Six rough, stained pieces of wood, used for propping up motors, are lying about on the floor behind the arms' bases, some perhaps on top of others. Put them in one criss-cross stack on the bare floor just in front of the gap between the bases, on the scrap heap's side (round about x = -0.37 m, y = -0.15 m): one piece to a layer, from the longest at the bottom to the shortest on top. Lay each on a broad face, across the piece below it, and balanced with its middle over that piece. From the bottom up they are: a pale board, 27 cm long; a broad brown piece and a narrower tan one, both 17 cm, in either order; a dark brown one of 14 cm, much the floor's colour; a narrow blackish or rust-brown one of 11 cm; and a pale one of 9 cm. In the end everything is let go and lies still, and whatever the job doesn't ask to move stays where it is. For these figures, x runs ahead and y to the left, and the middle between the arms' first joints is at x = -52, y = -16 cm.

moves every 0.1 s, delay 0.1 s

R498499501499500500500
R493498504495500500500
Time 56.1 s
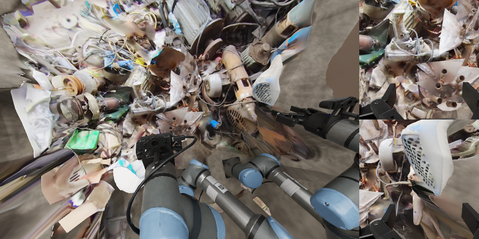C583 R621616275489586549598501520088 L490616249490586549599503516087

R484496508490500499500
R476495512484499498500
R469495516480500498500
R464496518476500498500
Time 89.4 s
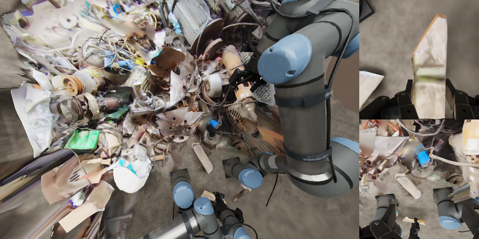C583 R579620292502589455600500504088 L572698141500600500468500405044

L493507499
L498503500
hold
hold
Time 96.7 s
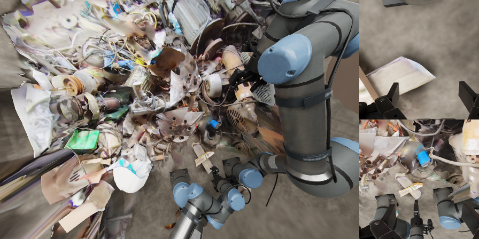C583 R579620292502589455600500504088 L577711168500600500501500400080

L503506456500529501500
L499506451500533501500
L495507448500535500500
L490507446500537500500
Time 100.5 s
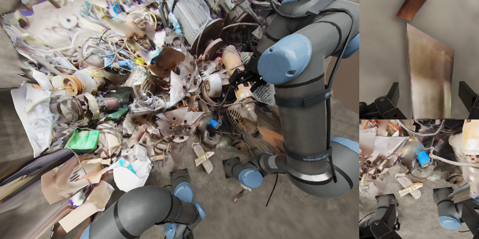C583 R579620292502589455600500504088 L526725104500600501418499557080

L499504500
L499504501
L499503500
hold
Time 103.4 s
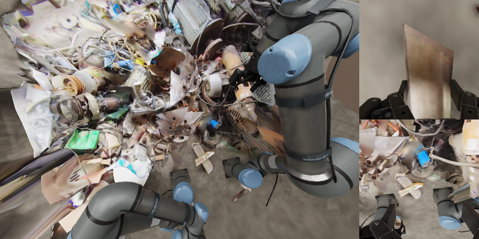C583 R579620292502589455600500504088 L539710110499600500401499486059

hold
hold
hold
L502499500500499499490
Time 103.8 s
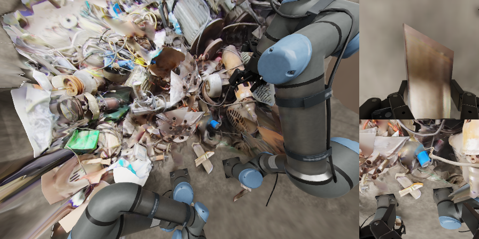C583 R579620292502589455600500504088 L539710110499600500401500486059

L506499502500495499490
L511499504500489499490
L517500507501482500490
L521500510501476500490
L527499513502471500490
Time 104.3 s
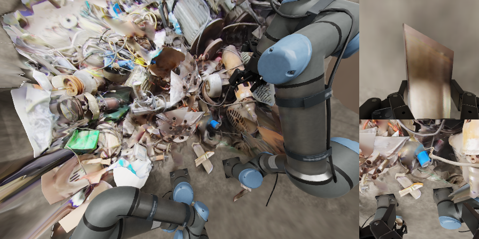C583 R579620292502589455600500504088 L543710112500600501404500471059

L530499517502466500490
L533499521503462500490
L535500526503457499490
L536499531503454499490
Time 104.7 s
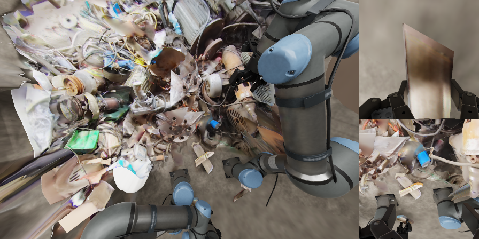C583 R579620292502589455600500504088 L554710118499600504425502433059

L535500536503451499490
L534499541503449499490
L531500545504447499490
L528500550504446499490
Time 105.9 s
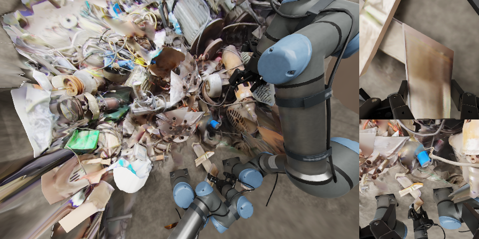C583 R579620292502589455600500504088 L576710171487599508590515460059

L485501548505455501490
L483501544505459501490
L482501539505463501490
L483502534504467501490
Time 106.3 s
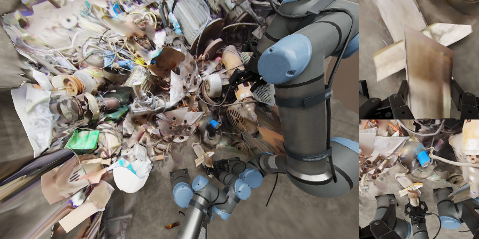C583 R579620292502589455600500504088 L570710190482598505597517520059

L484501527503472501490
L486501521502478501490
L489500515502484501490
L493501510501490500490
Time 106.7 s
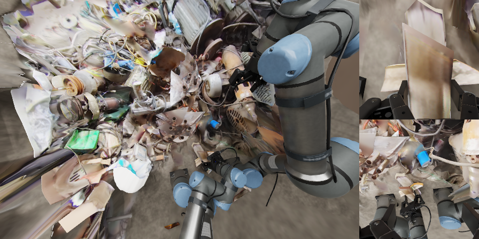C583 R579620292502589455600500504088 L565711198480598503587517546059

L497500504501496500490
hold
hold
hold
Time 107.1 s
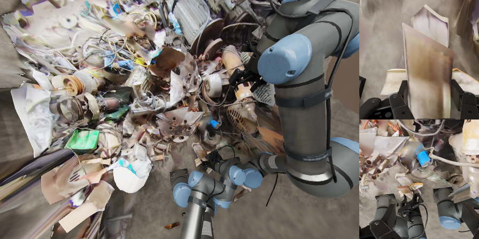C583 R579620292502589455600500504088 L564711200480598503584516552059

hold
L500502500
L500503500
L500504500
L500504499
L500504499
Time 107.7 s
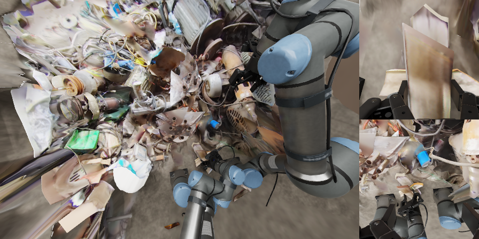C583 R579620292502589455600500504088 L564712200480598503584516552059

L500503499
L500503500
L500503500
L500503500
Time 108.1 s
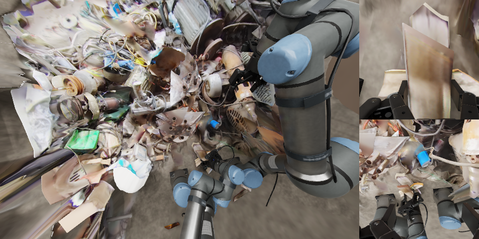C583 R579620292502589455600500504088 L564713200480598503584516551059

L500503499
L500503499
L500503499
L501503500
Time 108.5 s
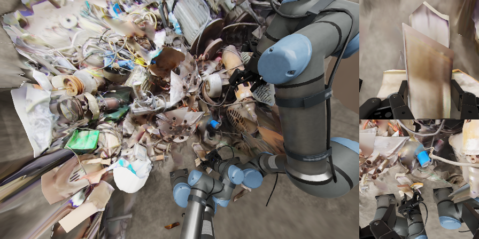C583 R579620292502589455600500504088 L564714200480598503584516551059

L501503500
L500502500
hold
hold
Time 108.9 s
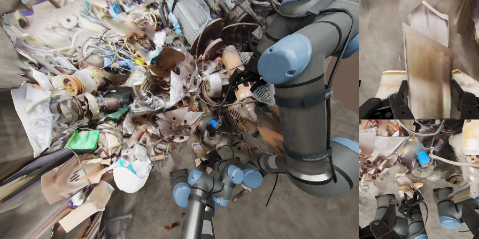C583 R579620292502589455600500504088 L564714200480598503584516551059

hold
L500500499499500500514
L500500499499500500513
L500499499499500500513
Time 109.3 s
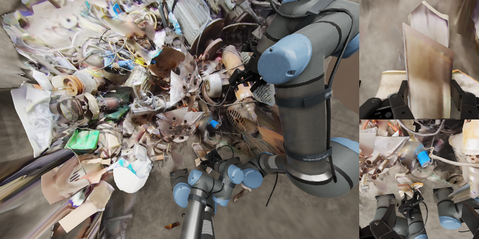C583 R579620292502589455600500504088 L564714199479598502584517551064

L500498500500500500507
L500492501
L500487501
L501483501
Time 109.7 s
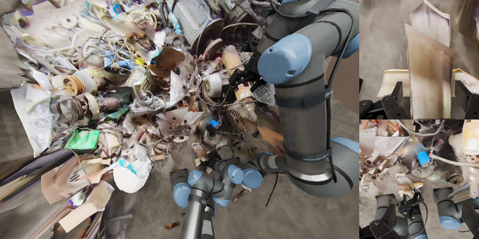C583 R579620292502589455600500504088 L564712199479598502584517551072

L501484500
L501483500
L500483500
L500489501
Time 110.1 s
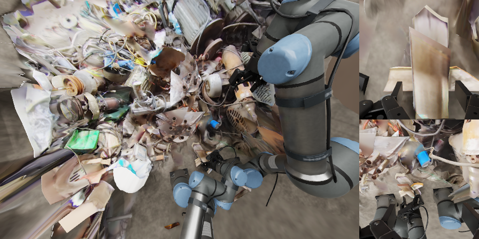C583 R579620292502589455600500504088 L564706199479598502584517551072

L500495501
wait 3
L502500498500502500500
L508500491499508499500
L516501480498518498500
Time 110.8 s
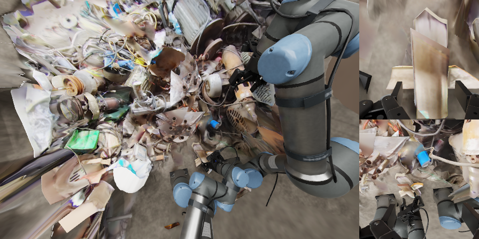C583 R579620292502589455600500504088 L565705199480598502586517549072

L523502467497527497500
L526504456496536497500
L527504446496543497500
L525504437495549497500
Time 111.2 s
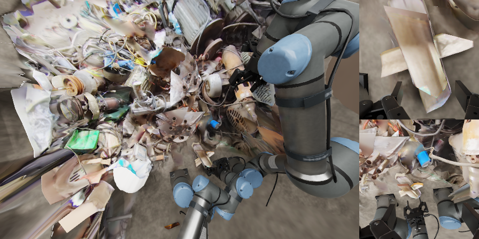C583 R579620292502589455600500504088 L573706187484599505597515517072

L520504429495552497500
L512505424494555497500
L504505421494557498500
L495505423494557498500
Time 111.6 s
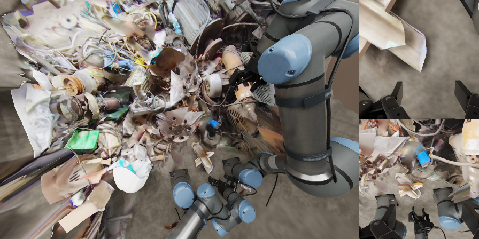C583 R579620292502589455600500504088 L579708159493600506583510445072

L487505426495555498500
L480505432495552498500
L476504439495548498500
L474504449496542499500
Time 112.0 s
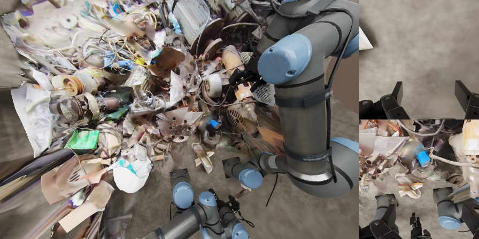C583 R579620292502589455600500504088 L575709136498600504538504408072

L475503459497535499500
L480503470498526499500
L487501482498516499500
L494501492499507500500
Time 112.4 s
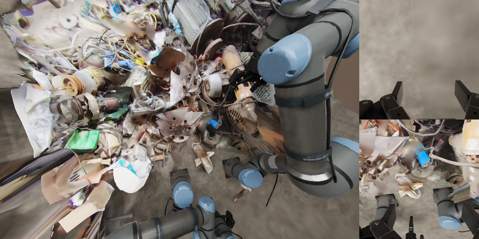C583 R579620292502589455600500504088 L567710122500600500498500400072

L498500498
hold
hold
hold
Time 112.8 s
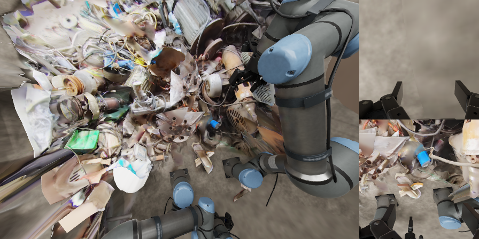C583 R579620292502589455600500504088 L566710121500600500494500400072

L503498499
L513494499498503501500
L528488499497505503500
L545483500495508504500
L560483503494510504500
L573486507493512504500
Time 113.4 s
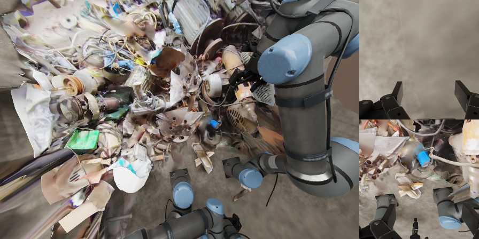C583 R579620292502589455600500504088 L579705121496600495485494401072

L583492513492513504500
L591499519491513504500
L593509526489513503500
L591519532489513502500
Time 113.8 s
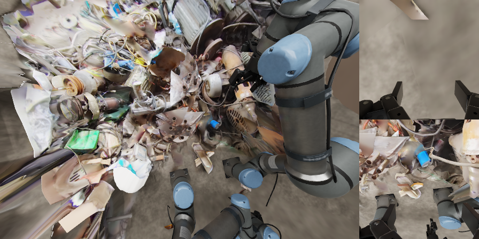C583 R579620292502589455600500504088 L611703127489598485470483406072

L584527536489512501500
L574531536490511500500
L561531533491509499500
L544526527494506499500
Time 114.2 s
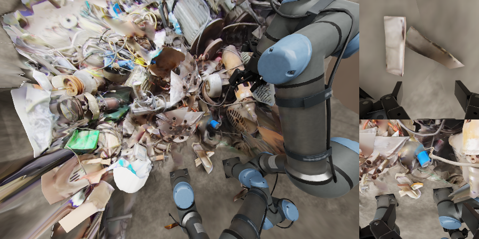C583 R579620292502589455600500504088 L636712138486596476459472413072

L527518518496503499500
L512508508
L503503502
hold
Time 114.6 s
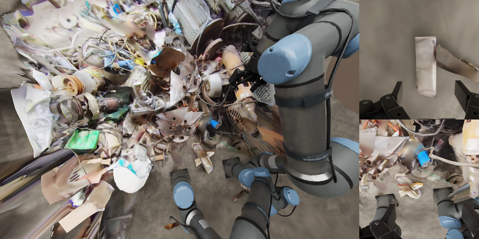C583 R579620292502589455600500504088 L645718144486595472455469417072

hold
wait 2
L502502498500500501483
L504503496501500501483
L506504494501500501484
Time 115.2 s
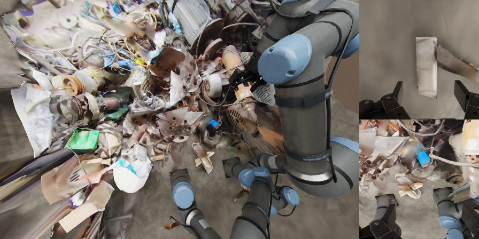C583 R579620292502589455600500504088 L646718144486595472455468417056

L506503495
L506503496
L505502496
L504502496
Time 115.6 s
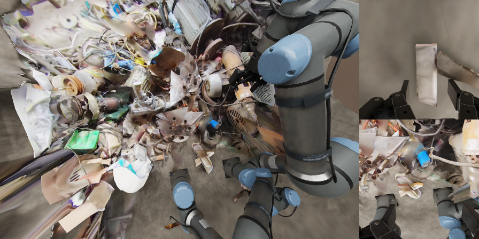C583 R579620292502589455600500504088 L648720142485595472455469416055

L504502496
L504502497501500500500
L503502498
L501503499
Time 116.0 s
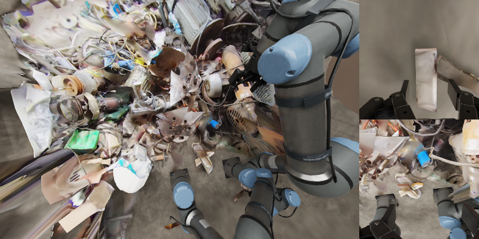C583 R579620292502589455600500504088 L649720141485595473455469416055

L500503500
L500503500
L500503499
L500504499
